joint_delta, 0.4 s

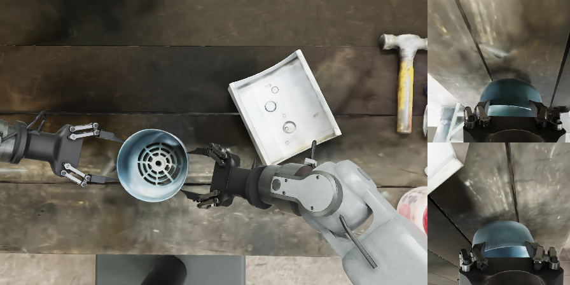R joints 42 16 -102 107 -122 6 39, 390 -136 84, 10 74 -67, -98 18 5, 72. L joints 129 65 -53 -93 98 24 -36, 412 -1 82, -16 -74 -66, 98 -17 -5, 72. Camera 415 -213 804, 4 4 -100, 0 -100 -4

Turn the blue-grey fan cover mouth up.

R486505490515471488457499 L508500492477548482560499
